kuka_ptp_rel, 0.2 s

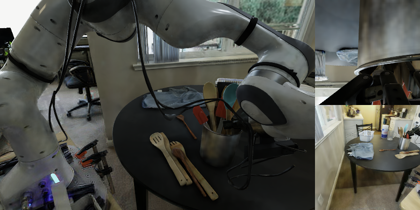R joints -23 43 -34 -91 71 88 -136, 553 -337 155, 43 68 -60, -85 53 0, 16. Camera 12 -564 514, 58 67 -46, 75 -66 -2

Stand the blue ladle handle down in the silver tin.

PTP_REL {A1 0.00, A2 -0.03, A3 -0.02, A4 -0.08, A5 -0.02, A6 -0.04, A7 -0.04}
GRIP(0.0)
